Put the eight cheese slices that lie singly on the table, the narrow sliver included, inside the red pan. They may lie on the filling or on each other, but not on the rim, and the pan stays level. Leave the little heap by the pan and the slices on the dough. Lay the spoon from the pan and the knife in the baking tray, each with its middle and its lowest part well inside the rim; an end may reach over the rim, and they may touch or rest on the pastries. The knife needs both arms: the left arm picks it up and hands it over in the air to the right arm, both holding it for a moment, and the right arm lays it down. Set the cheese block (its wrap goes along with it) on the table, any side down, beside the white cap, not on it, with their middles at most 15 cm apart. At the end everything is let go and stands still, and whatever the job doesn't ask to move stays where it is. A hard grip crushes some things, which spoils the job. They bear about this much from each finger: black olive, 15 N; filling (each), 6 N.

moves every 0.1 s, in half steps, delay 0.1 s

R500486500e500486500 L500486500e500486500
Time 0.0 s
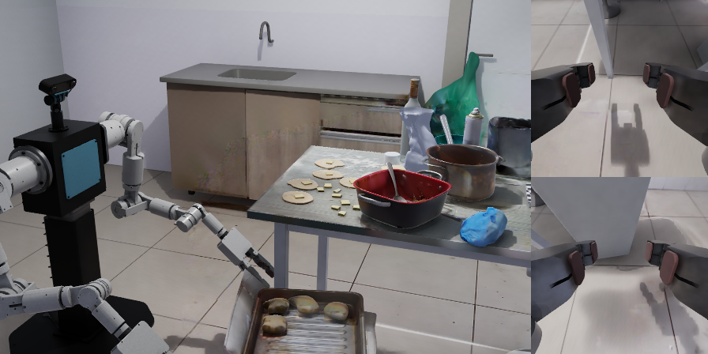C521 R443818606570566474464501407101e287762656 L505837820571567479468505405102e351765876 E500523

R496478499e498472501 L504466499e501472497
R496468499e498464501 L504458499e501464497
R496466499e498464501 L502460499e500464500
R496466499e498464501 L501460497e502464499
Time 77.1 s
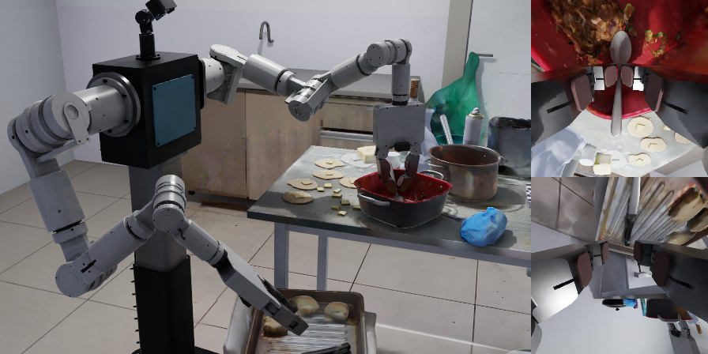C521 R516711558563574525470493595058e387680555 L604676683505600501401506485017e543604728 E520557

R471466491500498500500
R484486500500498500506
R498496498e508500503
hold
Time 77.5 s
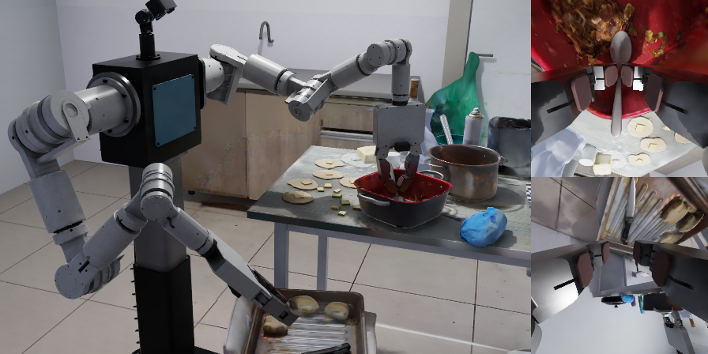C521 R511705555562574526468493595054e388679551 L604676683505600501401506485017e543604728 E520557

R500500502500500500506
hold
hold
R500500500500500500505
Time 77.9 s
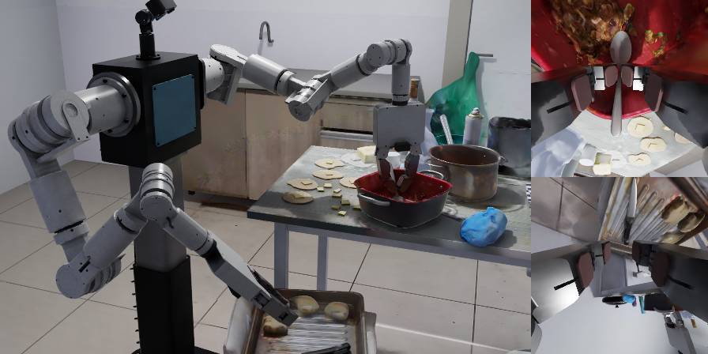C521 R511705555562574526469493595055e388679551 L604676683505600501401506485017e543604728 E520557

hold
hold
hold
hold
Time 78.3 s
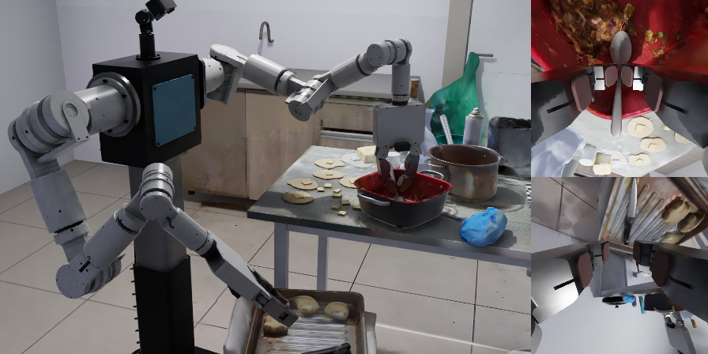C521 R511705555562574526469493595057e388679551 L604676683505600501401506485017e543604728 E520557

hold
hold
R500502500500500500505
hold
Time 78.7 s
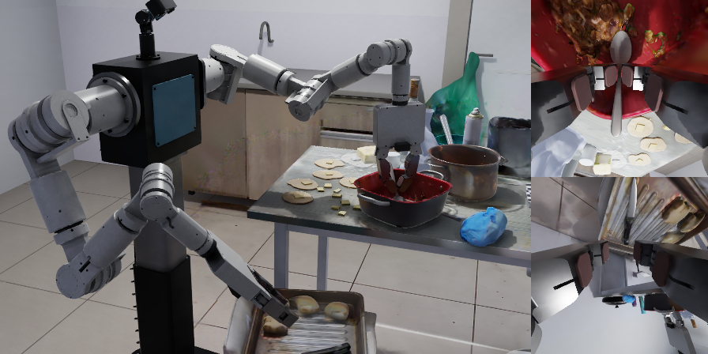C521 R511705555562574526469493595057e388679551 L604676683505600501401506485017e543604728 E520557

hold
R500502500500500500505
hold
hold
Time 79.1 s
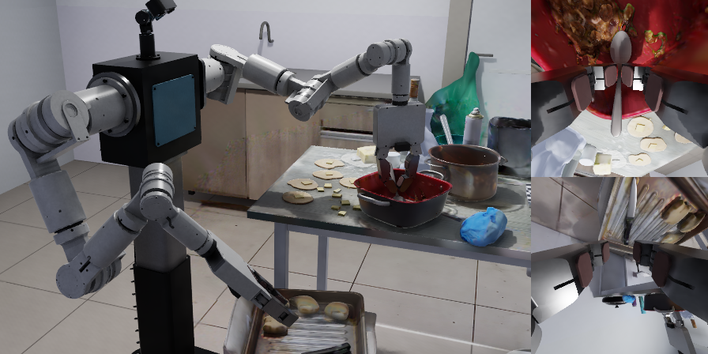C521 R511705555562574526469493595057e388679551 L604676683505600501401506485017e543604728 E520557

R500500500500500500506
hold
hold
R500502500500500500505
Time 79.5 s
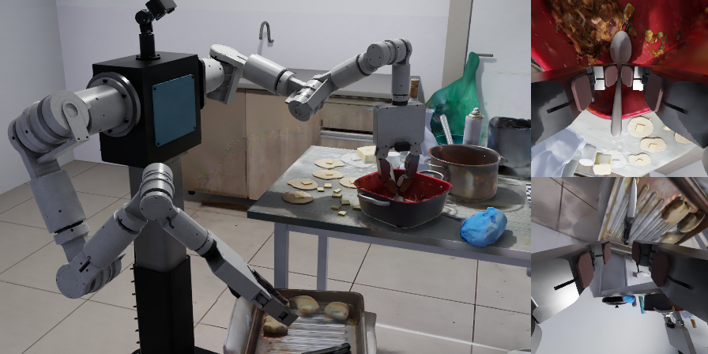C521 R511705555562574526469493595055e388679551 L604676683505600501401506485017e543604728 E520557

hold
L500488500496500502500
R500500500500500500505 L502476498492500505500
L502458496484502502500
